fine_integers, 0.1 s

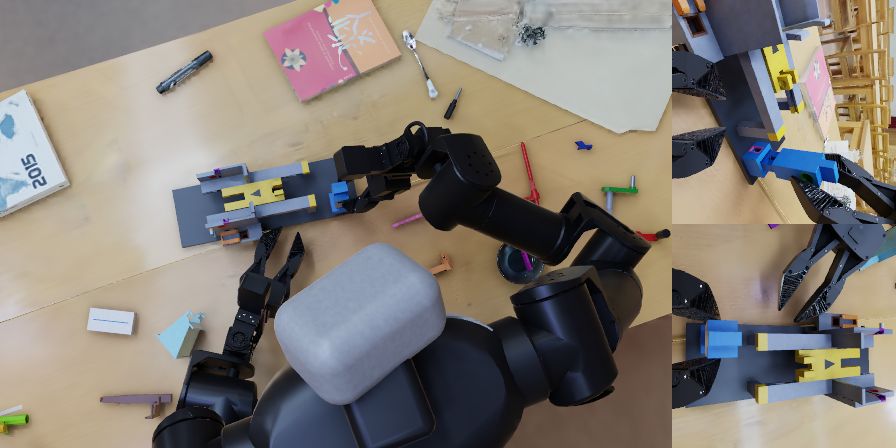R 343 -86 95, 8 50 -86, 99 -15 0, 34. L 316 38 42, 69 -59 -42, -65 -76 0, 28. Camera 96 24 1403, 15 -6 -99, -35 -94 0
34277,-8576,9474,-20775,-17798,-5685,3387,31601,3814,4223,22247,-8162,14297,2784

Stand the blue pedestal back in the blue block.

34285,-8483,9174,-20770,-17776,-5716,0,31572,3803,4221,22247,-8162,14279,3014
